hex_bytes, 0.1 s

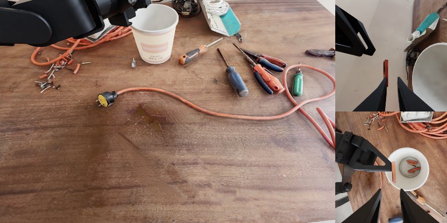R -10 92 417, -46 86 -21, 30 37 88, 29. L -58 146 404, 62 6 78, 16 97 -20, 16. Base. Camera 340, 0 87 50, 100 0 0

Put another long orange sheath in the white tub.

8367F38058178147ECB23800800800800800800D24800800800
